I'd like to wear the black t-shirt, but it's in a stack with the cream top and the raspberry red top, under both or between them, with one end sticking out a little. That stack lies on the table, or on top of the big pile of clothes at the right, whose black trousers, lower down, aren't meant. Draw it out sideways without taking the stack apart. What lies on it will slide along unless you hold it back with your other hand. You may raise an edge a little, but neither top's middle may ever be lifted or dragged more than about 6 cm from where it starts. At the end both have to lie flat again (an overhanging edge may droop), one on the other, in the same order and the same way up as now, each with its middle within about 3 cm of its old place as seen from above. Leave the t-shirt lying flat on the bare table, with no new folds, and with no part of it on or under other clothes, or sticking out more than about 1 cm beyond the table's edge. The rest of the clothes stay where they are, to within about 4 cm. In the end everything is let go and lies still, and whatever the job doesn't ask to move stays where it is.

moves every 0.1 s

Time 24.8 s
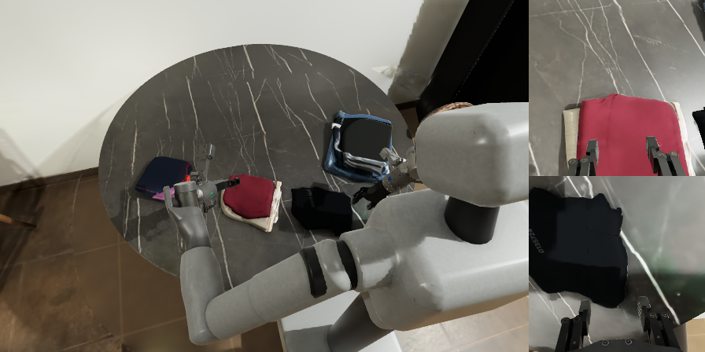C555 R584736386465594506592535485050e685675365 L477733410536566566593465485049e477684291

hold
hold
hold
hold
hold
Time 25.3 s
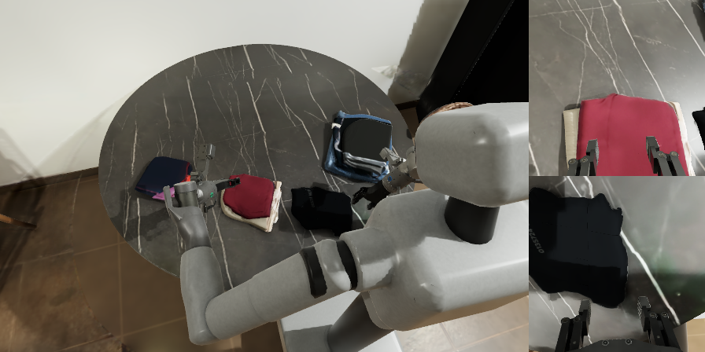C555 R584736386465594506592535485050e685675365 L477733410536566566593466485049e477684291

hold
hold
hold
hold
hold
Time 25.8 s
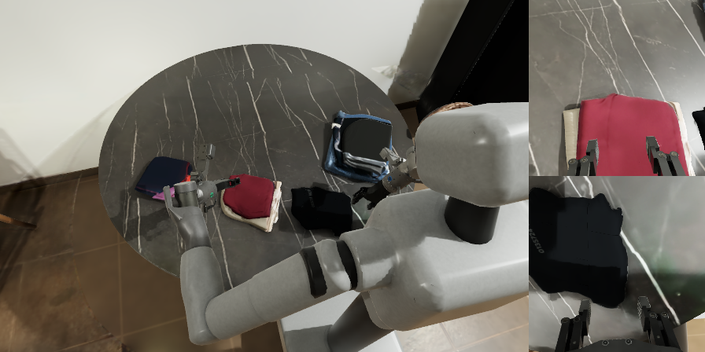C555 R584736386465594506592535485050e685675365 L477733410536566566593466485049e477684291

done
